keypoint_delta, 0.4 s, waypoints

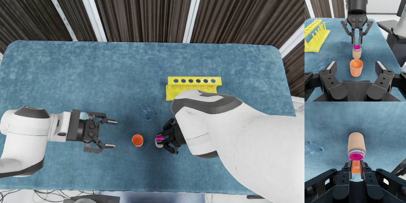R 22 772 168, -65 76 1, -1 0 -100, 16. L -150 721 175, 89 45 -1, -1 -1 -100, 75. Camera 859, -1 92 39, 100 1 0

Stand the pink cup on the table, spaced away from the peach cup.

R501501499500501485501501516 L501501500499500503500500494
